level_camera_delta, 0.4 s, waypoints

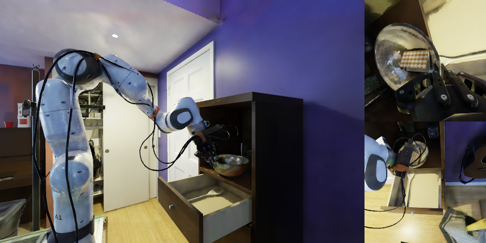R 149 208 726, 40 91 8, -89 41 -18, 10. Camera 493, 0 0 100, 100 0 0

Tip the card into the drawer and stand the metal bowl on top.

R488480492500500500490
